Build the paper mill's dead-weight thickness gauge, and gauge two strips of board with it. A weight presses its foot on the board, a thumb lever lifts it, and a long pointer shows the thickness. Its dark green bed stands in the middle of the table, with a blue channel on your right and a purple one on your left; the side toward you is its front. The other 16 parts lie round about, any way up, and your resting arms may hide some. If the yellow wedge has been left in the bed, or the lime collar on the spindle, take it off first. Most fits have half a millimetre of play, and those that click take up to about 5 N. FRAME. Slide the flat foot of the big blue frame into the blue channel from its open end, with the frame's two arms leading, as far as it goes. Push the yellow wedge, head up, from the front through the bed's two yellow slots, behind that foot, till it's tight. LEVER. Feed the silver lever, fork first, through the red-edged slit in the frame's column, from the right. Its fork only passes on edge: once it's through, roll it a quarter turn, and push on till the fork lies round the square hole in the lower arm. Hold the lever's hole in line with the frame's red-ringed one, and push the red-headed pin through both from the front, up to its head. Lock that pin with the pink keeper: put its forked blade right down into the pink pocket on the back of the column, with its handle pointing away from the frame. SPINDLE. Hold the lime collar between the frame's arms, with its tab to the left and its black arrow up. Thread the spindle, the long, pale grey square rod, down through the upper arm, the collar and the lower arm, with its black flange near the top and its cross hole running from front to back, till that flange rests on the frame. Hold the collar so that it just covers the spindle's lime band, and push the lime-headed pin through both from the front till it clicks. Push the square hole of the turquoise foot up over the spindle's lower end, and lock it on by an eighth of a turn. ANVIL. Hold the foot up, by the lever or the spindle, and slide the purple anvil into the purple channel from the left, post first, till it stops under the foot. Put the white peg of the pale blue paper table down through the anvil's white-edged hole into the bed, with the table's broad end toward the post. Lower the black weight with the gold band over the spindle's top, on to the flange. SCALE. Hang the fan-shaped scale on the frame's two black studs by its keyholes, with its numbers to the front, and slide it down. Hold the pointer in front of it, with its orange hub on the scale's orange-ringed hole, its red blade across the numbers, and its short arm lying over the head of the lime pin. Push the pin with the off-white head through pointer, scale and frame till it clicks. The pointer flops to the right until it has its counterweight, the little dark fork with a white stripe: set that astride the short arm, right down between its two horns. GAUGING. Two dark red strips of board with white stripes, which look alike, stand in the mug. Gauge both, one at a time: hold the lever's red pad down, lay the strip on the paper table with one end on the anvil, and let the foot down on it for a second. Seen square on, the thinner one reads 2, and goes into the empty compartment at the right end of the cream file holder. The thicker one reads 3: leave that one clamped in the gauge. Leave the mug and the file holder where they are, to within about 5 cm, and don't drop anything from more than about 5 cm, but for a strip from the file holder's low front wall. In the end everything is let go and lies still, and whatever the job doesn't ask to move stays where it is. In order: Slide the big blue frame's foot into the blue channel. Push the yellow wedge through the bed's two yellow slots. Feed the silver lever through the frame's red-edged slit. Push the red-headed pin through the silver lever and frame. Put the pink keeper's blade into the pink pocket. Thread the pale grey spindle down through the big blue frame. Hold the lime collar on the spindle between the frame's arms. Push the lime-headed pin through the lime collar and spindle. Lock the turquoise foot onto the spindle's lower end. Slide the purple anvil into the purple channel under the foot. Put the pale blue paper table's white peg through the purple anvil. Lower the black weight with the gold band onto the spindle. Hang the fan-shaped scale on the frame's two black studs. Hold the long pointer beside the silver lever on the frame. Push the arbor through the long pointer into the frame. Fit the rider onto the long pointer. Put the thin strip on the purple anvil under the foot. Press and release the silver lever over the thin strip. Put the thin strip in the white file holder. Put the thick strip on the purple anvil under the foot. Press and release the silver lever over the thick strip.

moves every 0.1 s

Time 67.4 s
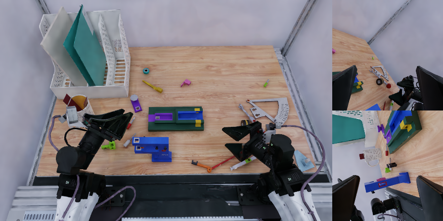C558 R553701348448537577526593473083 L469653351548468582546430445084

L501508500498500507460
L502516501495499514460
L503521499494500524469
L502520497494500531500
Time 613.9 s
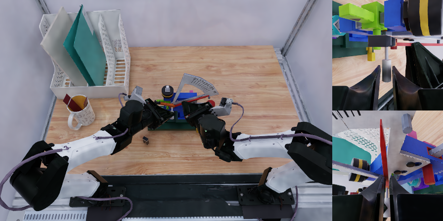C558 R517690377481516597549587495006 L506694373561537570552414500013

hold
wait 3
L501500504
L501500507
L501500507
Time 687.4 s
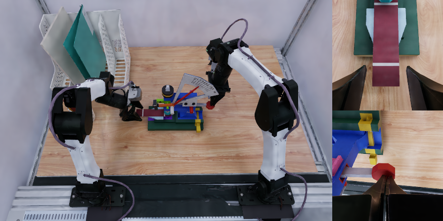C558 R547701384492600499600508498000 L477719383587550502501502400054

R503517502
R503517502499499497500
R503517502499499497500
R503517502499499497500
R503517502499499497500
R503516502499499497500
R503517502499499497500
R504517503499499497500
R504517503499500497500
R504517502499499497500
R503517502499499497500
R503517502499499497500
R502518502499499497500
R503518502499499497500
R503518502499499497500
R503518502499499497500
R503518502499499497500
R503518502499499497500
R504518502499499497500
R504518502499499497500
R504518502499499497500
R503518502499499497500
R503518502499499497500
R503518502499499497500
R504518502499499497500
R504518502499499497500
R504518502499499497500
R503518502499499497500
R503518502499499497500
R503518502499499497500
R504518502499499497500
R504518502499499497500
R504518502499499497500
R503518502499499497500
R503518502499499497500
R503518502499499497500
R503518502499499497500
R504518502499499497500
R504518502499499497500
R504518502499499497500
R503518502499499497500
R503518502499499497500
R503518502499499497500
R503518502499499497500
R504518502499499497500
R504518502499499497500
R504518502499499497500
R503518502499499497500
R503518502499499497500
R503518502499499497500
R503518502499499497500
R504518502499499497500
R503518502499499497500
R504518502499499497500
R503518502499499497500
R504518502499499496500
R503518502499499497500
R504518502499499496500
R504518502499499497500
R504518502499499497500
R503518502499499497500
R503518502499499496500
R503518502499499496500
R504518502499499496500
R504518502499499496500
R504518503499499497500
R504518502499499497500
R504518502499499496500
R503518502499499496500
R503518502499499496500
R504518502499499496500
R504518502499499496500
R504518502499499496500
R504518502499499496500
R504518502499499497500
R504518502499499496500
R504518502499499496500
R504518502499499496500
R504518502499499496500
R504518502499499496500
R504518503499499496500
R503518503499499497500
R503518503499499497500
R503518503499499496500
R504518503499499496500
R504518503499499496500
R504518503499499497500
R504518503499499497500
R503518503499499496500
R503518502499499496500
R503518502499499496500
R503518503499499496500
R504518503499499496500
R504518503499499496500
R504518503499499497500
R503518502498499497500
R502519500497499497500
R501519499496499497500
R500519498496500497500
R500519498496499497500
R500519498496499497500
R500519498496499497500
R500519498496499497500
R500519498496499497500
R500519498496499497500
R500519498496499497500
R500519498496499497500
R500519498496499497500
R500519498496499497500
R500519498496499497500
R500519498496499497500
R500519498496499497500
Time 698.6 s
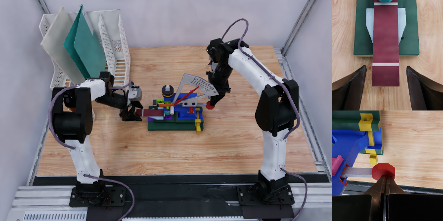C558 R547701384491600499600509497000 L477719383587550502501502400054

R500519498496499497500 L500500500500500500460
R500519498496499497500 L500500500500500500460
R500519498496499497500 L500500500500500500460
R500519498496499497500 L500500500500500500466
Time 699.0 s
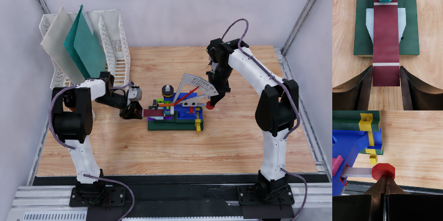C558 R547701384491600499600509497000 L477719383587550502501502400035

R500519498496499497500 L500500500500500500466
R500519498496499497500 L500500500500500500466
R500519498496499497500
R500519498496499497500
R500519498496499497500
R500519498496499497500
R500519498496499497500
R500519498496499497500
R500519498496499497500
R500519498496499497500
R500519498496499497500
R500519498496499497500
R500519498496499497500
R500519498496499497500
R500519498496499497500
R500519498496499497500 L496499499
R500519498496499497500 L492499498
R500519498496499497500 L488498497
R500519498496499497500 L484498496
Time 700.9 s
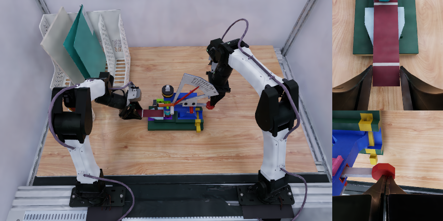C558 R547701384491600499600509497000 L476719383587550501500503400035

R500519498496499497500 L479497497
R500519498496499497500 L476497498499501500490
R500519498496499497500 L476495499
R500519498496499497500 L476493500
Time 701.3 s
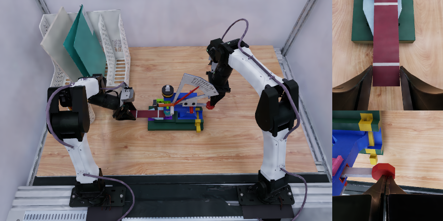C558 R547701384491600499600509497000 L470718382587550502501502400035

R500519498496499497500 L476490499499501500490
R500519498496499497500 L475487499
R500519498496499497500 L476487499497500501490
R500519498496499497500 L477488498496500502490
